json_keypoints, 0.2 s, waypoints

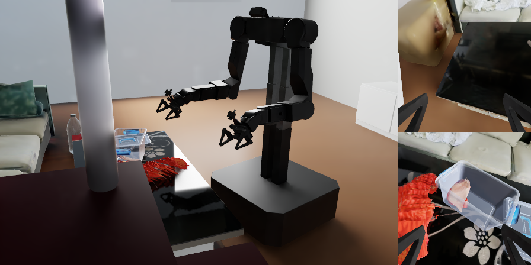R 608 -281 260, 84 -10 -53, -1 -99 17, 99. L 613 285 268, 84 10 -53, 1 -99 -17, 99. Base. Camera 1502 1318 820, -54 -77 -34, -82 58 0
{"right": {"points": [506.7, -268.7, 324.2, 608.4, -222.4, 250.4, 606.8, -339.4, 270.4]}, "left": {"points": [512.0, 272.6, 332.1, 613.5, 226.3, 258.0, 612.0, 343.7, 278.2]}, "base": [0.0, 0.0, 0.000]}

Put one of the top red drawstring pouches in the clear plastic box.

{"right": {"points": [506.7, -268.7, 324.2, 608.5, -222.3, 250.6, 606.9, -339.4, 270.5]}, "left": {"points": [512.0, 272.6, 332.0, 613.5, 226.3, 257.9, 611.9, 343.7, 278.1]}, "base": [9.9, -0.4, 0.008]}
